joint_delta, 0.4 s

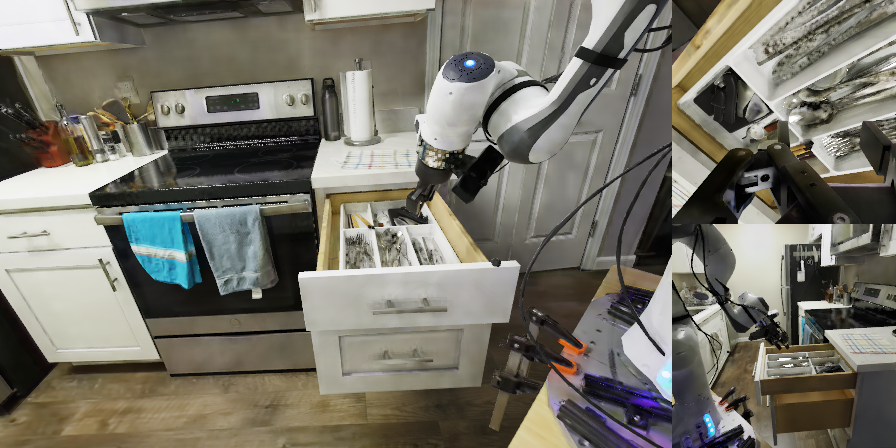R joints -20 -9 22 -155 -65 162 57, 467 4 18, 40 -32 -86, -3 93 -36, 56. Camera 68 607 326, 69 -58 -44, -67 -74 -7

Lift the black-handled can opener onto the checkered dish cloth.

R386685444653721605252501
